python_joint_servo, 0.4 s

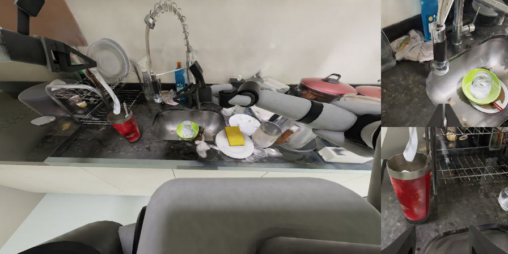R joints -47 50 -51 -130 59 15 -17, 441 108 239, 20 96 -19, 98 -20 0, 39. L joints -105 100 -85 -101 79 20 -47, 430 358 361, 72 -52 -45, -59 -81 0, 2. Torso joints 639. Base. Camera 64 58 461, 69 0 -72, -1 -100 0
right.servo_j([-0.817, 0.871, -0.893, -2.277, 1.021, 0.267, -0.288])
right.gripper.move(0.039)
left.servo_j([-1.839, 1.752, -1.492, -1.769, 1.372, 0.356, -0.826])
left.gripper.move(0.002)
torso.move(0.639)
base.move(0.000, 0.000, 0.000)

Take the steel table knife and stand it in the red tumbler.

right.gripper.move(0.041)
left.servo_j([-1.739, 1.769, -1.637, -1.805, 1.338, 0.126, -0.753])
left.gripper.move(0.000)
base.move(0.000, 0.000, -0.001)
